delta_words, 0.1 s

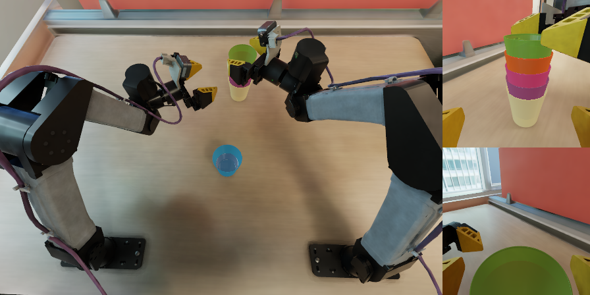R 50 371 449, -76 0 65, 65 0 76, 93. L -54 428 413, 88 1 47, 48 -2 -88, 93. Camera 553, -2 91 41, 100 2 0

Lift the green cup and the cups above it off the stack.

R right 2 down 5 away 2 tipnear 1 cw 1 L right 0
